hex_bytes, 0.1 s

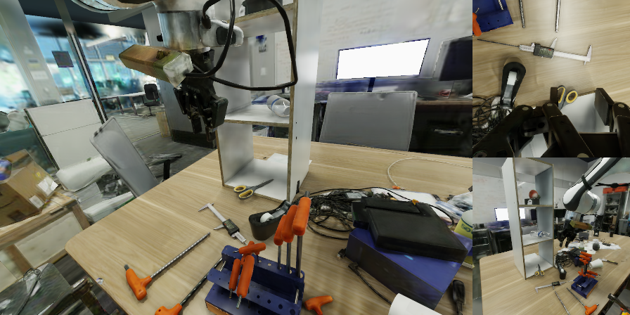R -84 122 410, -6 97 23, -74 -20 65, 40. Camera 479, -4 42 91, 100 8 0

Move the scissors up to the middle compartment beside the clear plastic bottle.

77083A90883A77A83284E
